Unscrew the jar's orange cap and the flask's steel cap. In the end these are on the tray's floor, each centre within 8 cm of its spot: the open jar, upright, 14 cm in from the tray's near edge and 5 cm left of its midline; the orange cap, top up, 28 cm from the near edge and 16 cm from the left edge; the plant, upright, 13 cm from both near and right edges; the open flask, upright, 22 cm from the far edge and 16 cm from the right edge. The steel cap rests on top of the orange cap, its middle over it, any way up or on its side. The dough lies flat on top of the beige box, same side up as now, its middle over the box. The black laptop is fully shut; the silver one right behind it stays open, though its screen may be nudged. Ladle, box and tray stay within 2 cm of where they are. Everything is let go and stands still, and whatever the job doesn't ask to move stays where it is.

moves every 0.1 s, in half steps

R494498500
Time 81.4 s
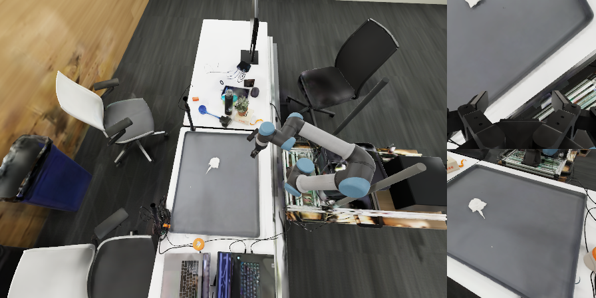C563 R555802394499600500569500573085

R475490498
R447478494500504500500
R408468487
R367458477500508500500
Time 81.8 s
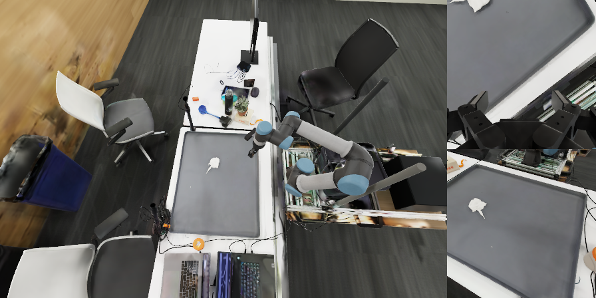C563 R549799393499600500570501572085

R324456460500510500500
R286462438498512499500
R251474407498512499500
R300486418499510497500
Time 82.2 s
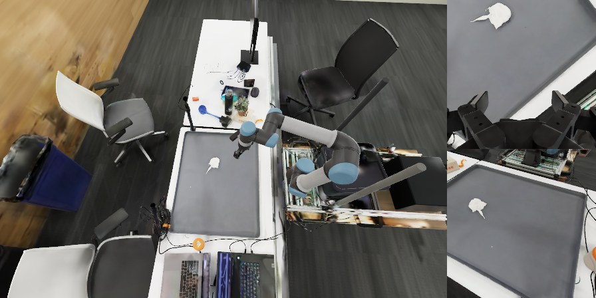C563 R525794387499600500573501569085

R281504384501510498500
R266526348501512498500
R313526369500510500500
R294550325500510500500
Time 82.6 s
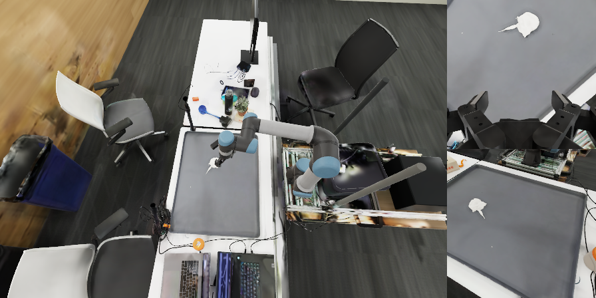C563 R499795373499600500576501565085

R350544362500508500500
R331568314500510500500
R376558353501508498500
R357586298499510497500
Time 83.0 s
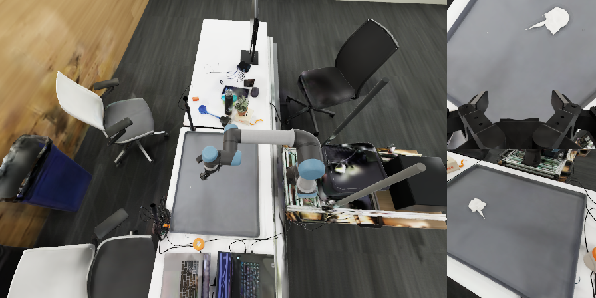C563 R480801354499600500578501562085

R394572339499508497500
R383602283501508498500
R413582329500506500500
R410614274500508500500
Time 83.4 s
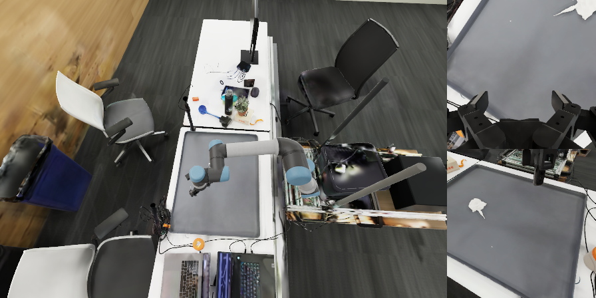C563 R466810332499600500580501560085

R437592324500506500500
R439622277501508498500
R460596327501506498500
R465622286501508498500
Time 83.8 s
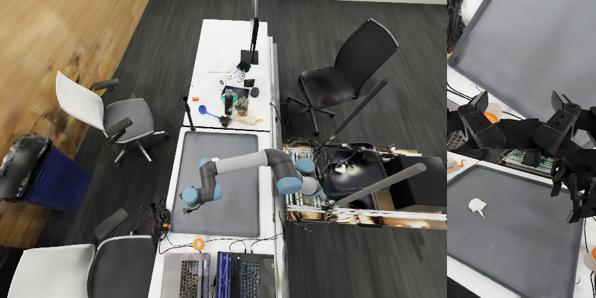C563 R458822308499600500582501557085

R478642260501508498500
R488618305501508498500
R500628295501508498500
R513626307501506498500
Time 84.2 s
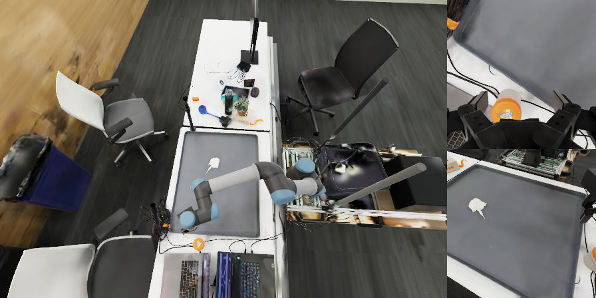C563 R456837283500600500584500554085

R520618322500506500500
R521598357
R517570403
R512544442
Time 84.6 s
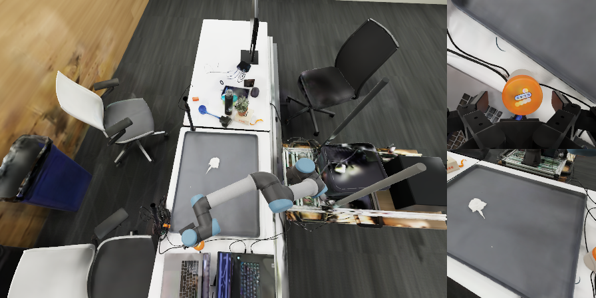C563 R458848265500600500585501553085

R507526471
R504516484
R503512493
R502510494
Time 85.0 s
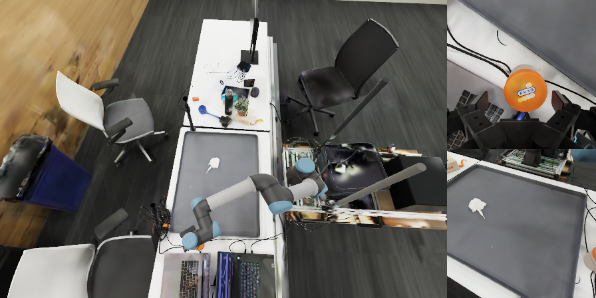C563 R458850263499600500585501552085

R503508497
R503506499
hold
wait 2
R504508501
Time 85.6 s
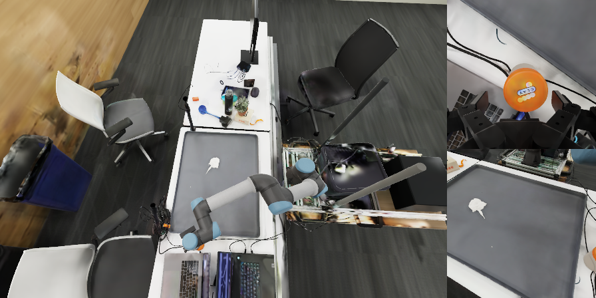C563 R458851262500600500585500552085

R506516502
R509524504
R511526504
R509526504
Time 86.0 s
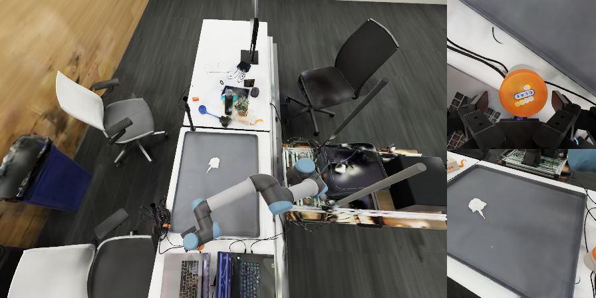C563 R459855263501600500585499552085

R509524504
R506520502
R504516501
R502510501
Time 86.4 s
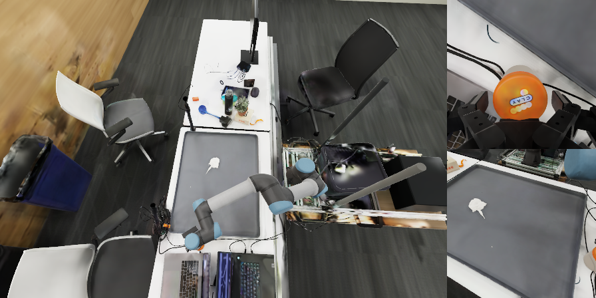C563 R460859263501600500585499552085

R500506500
hold
R500496500
R500492500500500500460
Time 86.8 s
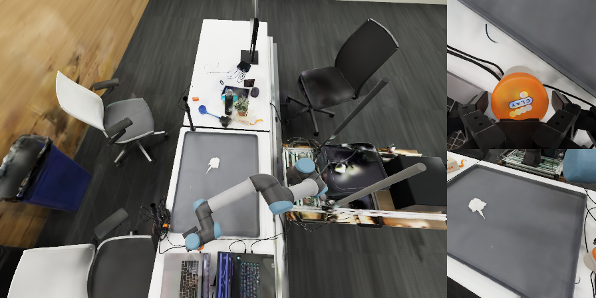C563 R461861263500600500585500552085

R500492500500500500460
R498490499500500500460
R498490499
R498492499499500502460
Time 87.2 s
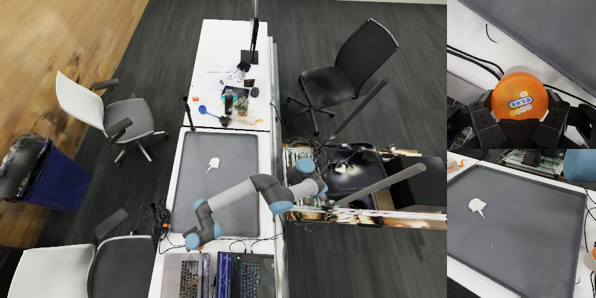C563 R461860263501600500585499552067

R500494500500500500460
R500496500500500500460
R500496500500500500460
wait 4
R500484500
R500468500
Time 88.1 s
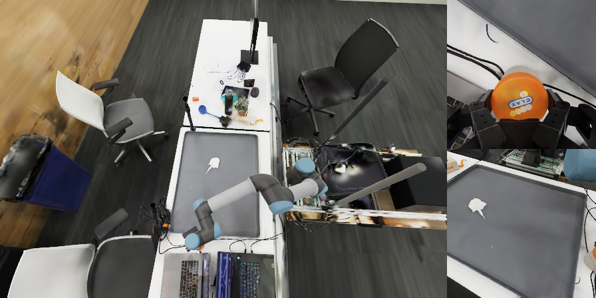C563 R461859263501600500585499552067

R502438505499502502490
R507414509499504502490
R513412520500510500490
R519418529500514500490
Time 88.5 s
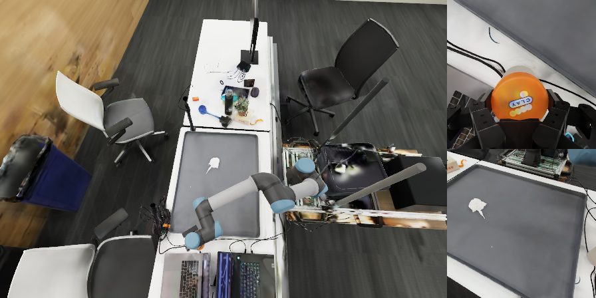C563 R461851264500600500586500551067

R516442526500512500490
R511464522500508500490
R507482516
R502492512
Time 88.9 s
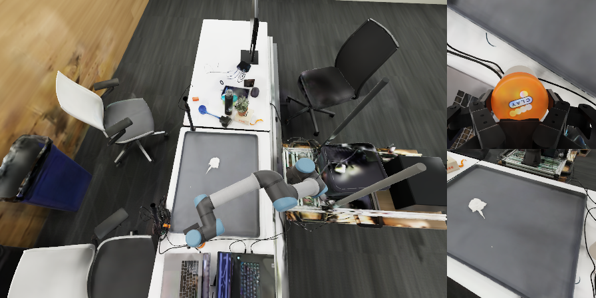C563 R463845266500600500588500548067

R501498509
R499500508
R500502506
R499502504
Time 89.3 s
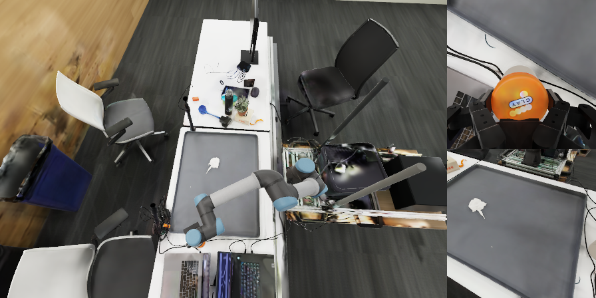C563 R463845267500600500588500548067

hold
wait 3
R499500504500502500490
R498498521500508500490
R498494547500518500490
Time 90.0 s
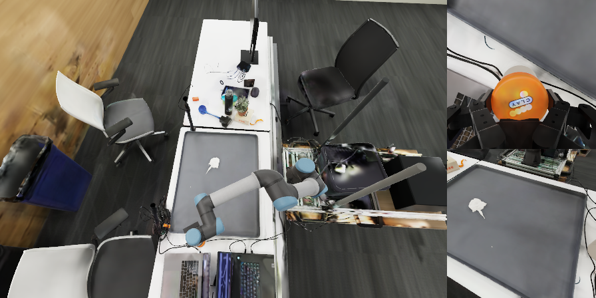C563 R463845268500600500589500546067

R502490581500530500490
R508486615500542500490
R517484647500554500490
R529484675500564500490
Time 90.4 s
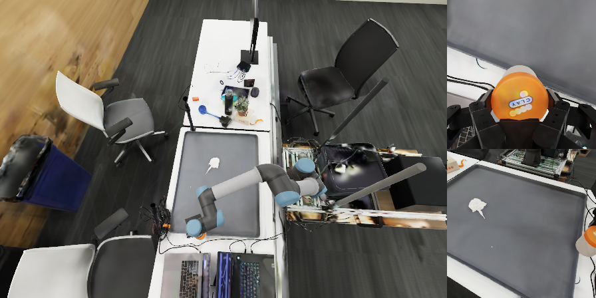C563 R464844280500600500595500532067

R545486699500572500490
R566490718500580500490
R589496730500586500490
R613504733500592500490
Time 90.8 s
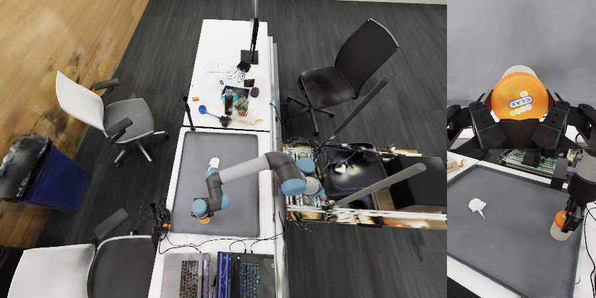C563 R470842306500600500600500500067

R595506678500570500490
R612512672500572500490
R631520669500574500490
R654528674500582500490
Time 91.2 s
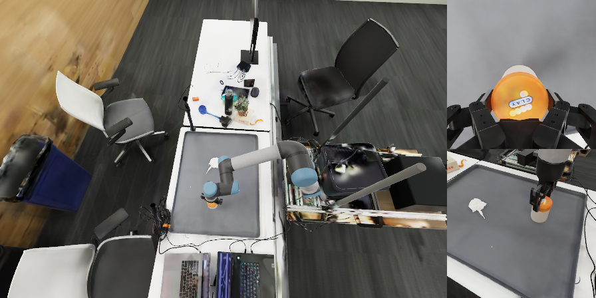C563 R483843328500600500595500468067

R676538674500586500490
R687544663500586500490
R691550646500584500490
R685552624500578500490
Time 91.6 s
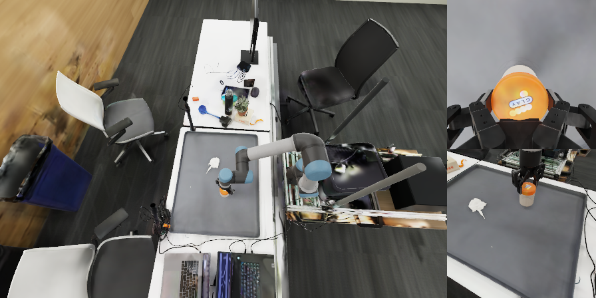C563 R505848348500600500578500437067

R673552602500570500490
R652548578500560500490
R625542559500548500490
R592532539500534500490
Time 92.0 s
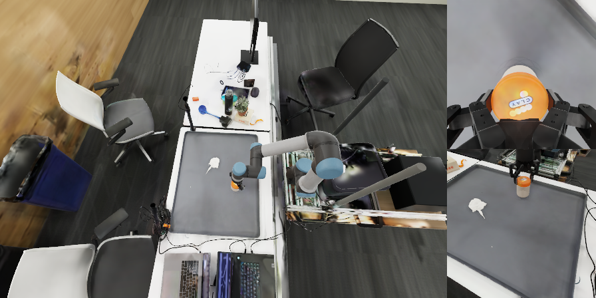C563 R523854359500600500558500419067

R561522525500522500490
R535514514500512500490
R519508507
R509504504
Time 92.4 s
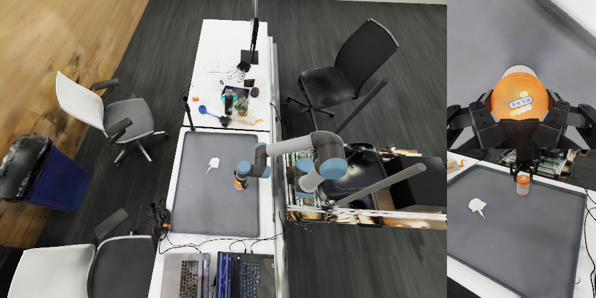C563 R529856361500600500553500415067

R504502501
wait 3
R501502498
R501506498
R500508500
R500512500
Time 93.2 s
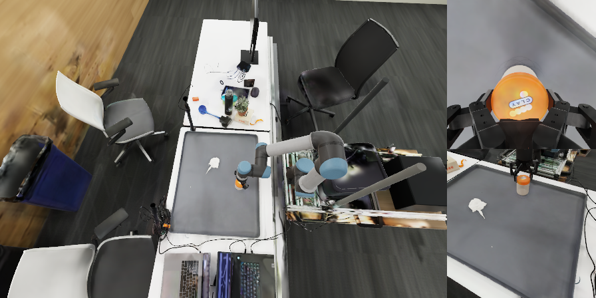C563 R529856361500600500552500415067

R500514500
R501516498
R501518498
R501516498
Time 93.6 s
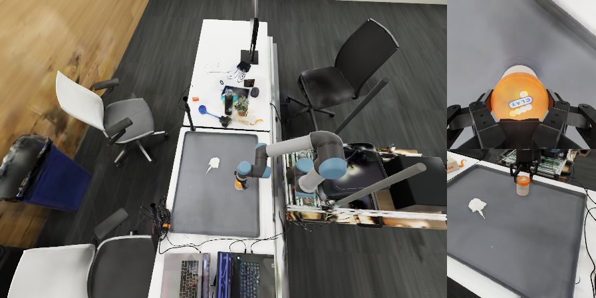C563 R529857361499600500552500415067

R501514498
R500512500
R501512498
R501512498
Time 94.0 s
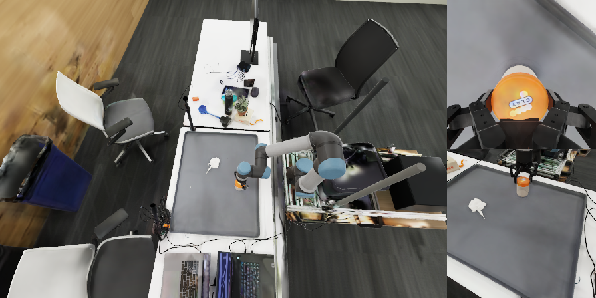C563 R529858361499600500552500415067

R501512498501456498490
R503510499501412498490
R503510499501370498490
R501510498501342498490
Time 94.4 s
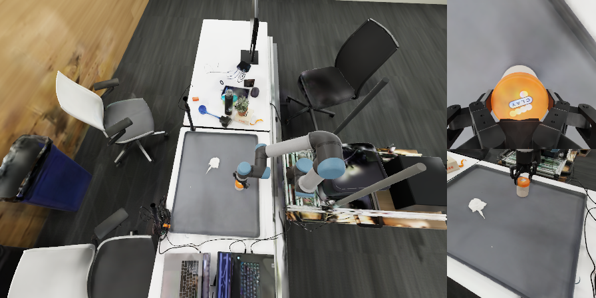C563 R529859362500600500575500433067

R501510498501328498490
R501510498501322498490
R501510498501318498490
R501510498501314498490
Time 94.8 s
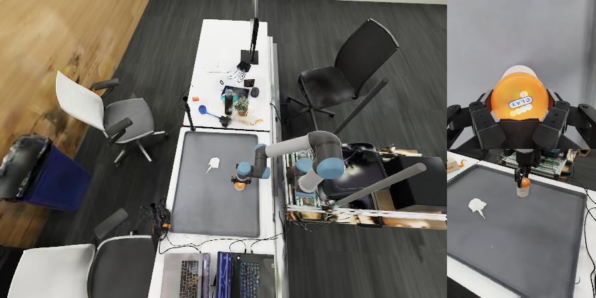C563 R529860362500600500600500497067

R501510498501312498490
R501510496499308497490
R503510497499306497490
R503510497499302497490
